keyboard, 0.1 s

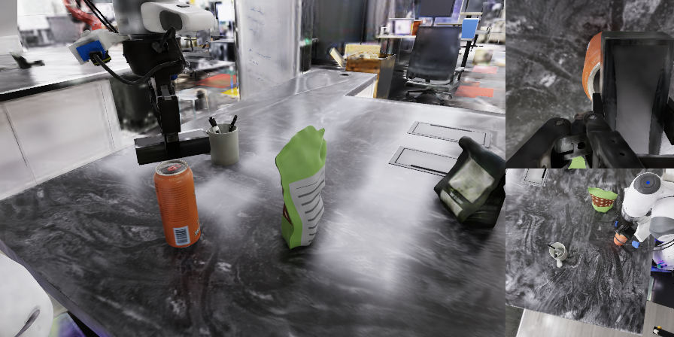R -144 211 495, 0 100 -1, -36 1 93, 47. Camera 409, -1 47 88, 100 3 0

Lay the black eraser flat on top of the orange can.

> x40
